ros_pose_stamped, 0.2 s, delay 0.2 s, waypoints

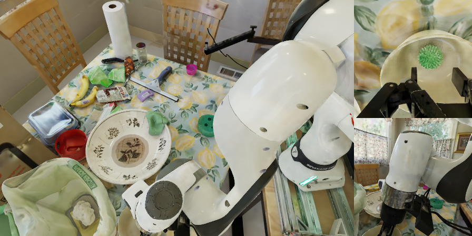R 534 239 63, 23 -2 -97, -4 100 -3, 53. Camera 423 351 812, 4 -58 -82, -100 -8 0
pose: {position: {x: 0.5341, y: 0.2394, z: 0.0632}, orientation: {x: -0.023, y: 0.993, z: -0.013, w: 0.117}}
gripper: {position: 0.0526}

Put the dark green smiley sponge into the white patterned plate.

pose: {position: {x: 0.4831, y: 0.1941, z: 0.1230}, orientation: {x: -0.022, y: 0.993, z: -0.015, w: 0.111}}
gripper: {position: 0.0872}
